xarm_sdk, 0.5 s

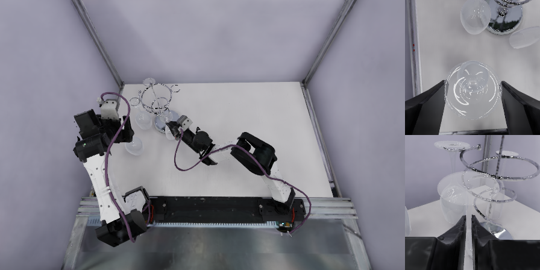R 330 198 193, 60 76 27, 77 -63 6, 7. L 242 362 266, 78 -5 -63, -6 -100 0, 70. Camera -168 16 962, 49 3 -87, 1 -100 -3
right.set_servo_cartesian([329.9, 198.2, 193.3, 12.6, -74.1, -141.4])
right.set_gripper_position(71)
left.set_servo_cartesian([242.5, 362.0, 266.3, 179.6, -51.1, -3.1])
left.set_gripper_position(682)

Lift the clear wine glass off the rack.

right.set_servo_cartesian([352.4, 208.7, 194.2, 9.9, -74.3, -138.5])
right.set_gripper_position(0)
left.set_gripper_position(526)
